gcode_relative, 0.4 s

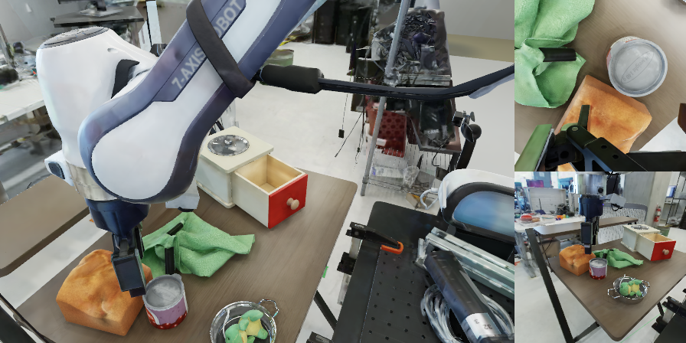R 620 199 100, -1 1 -100, -70 72 1, 83. Camera 290 433 528, 39 -73 -56, -88 -47 0

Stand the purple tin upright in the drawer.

G91 G1 X-9.6 Y-3.1 Z-5.6 A0.0 B0.1 C-0.2 S84.4
